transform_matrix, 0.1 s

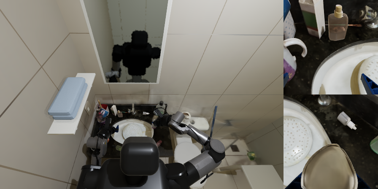R 455 -162 139, 44 43 -79, 69 -72 -1, 44. L 438 215 95, 80 -13 -59, -15 -99 1, 101. Camera -77 -28 1114, 65 -2 -76, -1 -100 1
right matrix: 0.571 0.692 0.442 0.455 0.540 -0.722 0.433 -0.162 0.618 -0.009 -0.786 0.139; gripper: 0.044
left matrix: 0.581 -0.151 0.800 0.438 -0.084 -0.988 -0.126 0.215 0.810 0.006 -0.587 0.095; gripper: 0.101

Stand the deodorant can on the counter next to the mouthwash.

right matrix: 0.626 0.598 0.501 0.482 0.465 -0.801 0.376 -0.182 0.626 -0.002 -0.780 0.138; gripper: 0.000
